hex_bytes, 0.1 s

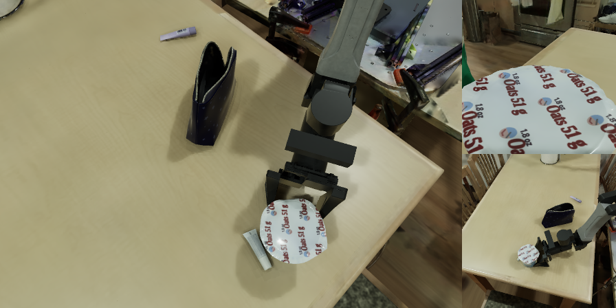R 92 533 123, -31 23 -92, -95 0 32, 67. Camera 542, -1 90 44, 100 2 0

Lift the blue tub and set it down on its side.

8987E97BB7CE7B482A3F1
